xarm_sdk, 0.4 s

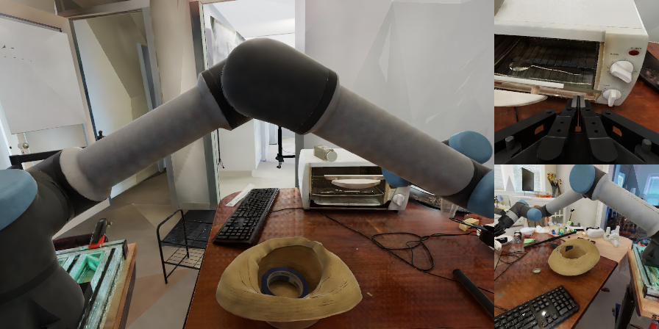R 888 217 156, 20 79 -58, 97 -25 -1, 1. Camera 269 -379 455, 23 93 -28, 97 -25 -5
arm.set_servo_cartesian([887.7, 217.2, 156.4, -178.7, -54.7, 74.4])
arm.set_gripper_position(14)

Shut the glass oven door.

arm.set_servo_cartesian([899.1, 243.3, 174.1, -179.7, -55.2, 74.6])
arm.set_gripper_position(5)
